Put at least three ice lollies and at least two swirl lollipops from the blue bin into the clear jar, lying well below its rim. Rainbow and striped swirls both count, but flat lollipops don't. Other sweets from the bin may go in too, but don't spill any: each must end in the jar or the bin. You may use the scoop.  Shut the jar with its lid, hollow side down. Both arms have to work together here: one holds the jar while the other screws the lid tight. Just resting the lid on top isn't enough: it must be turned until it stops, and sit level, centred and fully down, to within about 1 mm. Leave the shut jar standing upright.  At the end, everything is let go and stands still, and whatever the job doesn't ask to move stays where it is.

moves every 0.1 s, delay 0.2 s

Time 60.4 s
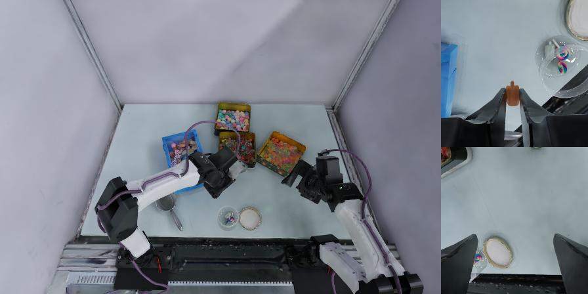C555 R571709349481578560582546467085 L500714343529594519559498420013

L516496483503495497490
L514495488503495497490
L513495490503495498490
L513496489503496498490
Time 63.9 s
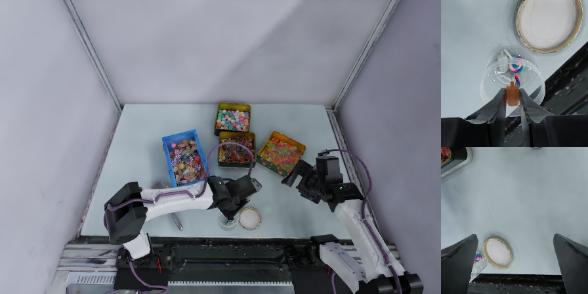C555 R571709349481578560582546467085 L511722328529593523563499423013

L499517500500501500509
L498509500500501500508
L497507499
L495508499
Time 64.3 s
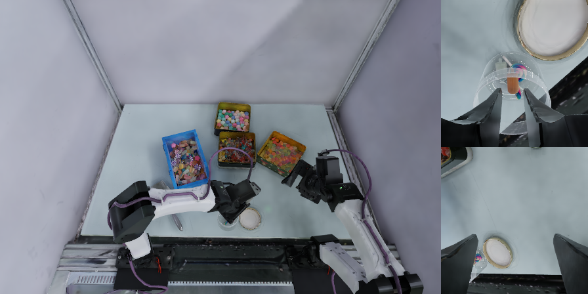C555 R571709349481578560582546467085 L512727328530593523563499423022

L494508498
L494508498
L495506498
L498503499
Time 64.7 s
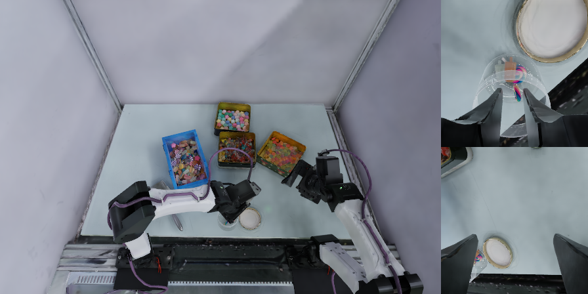C555 R571709349481578560582546467085 L511729328529593523563499422022

hold
hold
L499486500
L499471500
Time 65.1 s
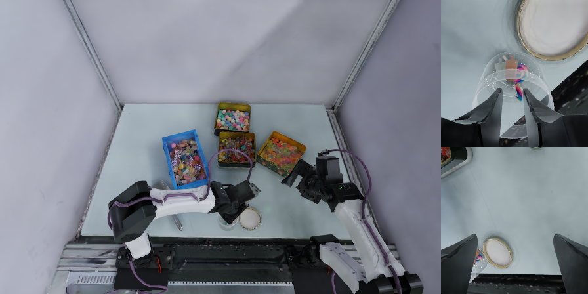C555 R571709349481578560582546467085 L511729328529593523563500422022

L499461500
L496451509
L489448516
L484455516
L478461521
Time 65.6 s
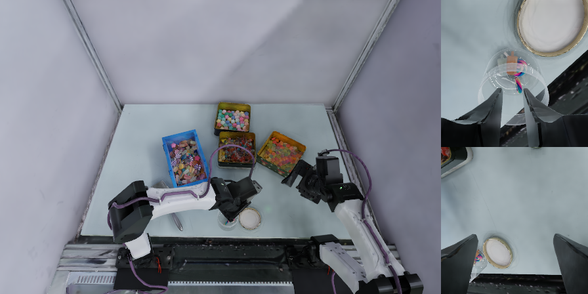C555 R571709349481578560582546467085 L511721330528593523563500422022

L475468523
L472470528
L480473521
L482471521500503497500
